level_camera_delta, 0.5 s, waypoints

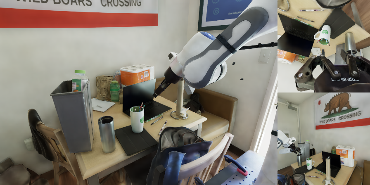R 86 276 709, -46 77 44, -52 16 -84, 55. Camera 597, -1 36 93, 100 3 0

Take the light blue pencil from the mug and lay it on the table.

R460545550517459512486
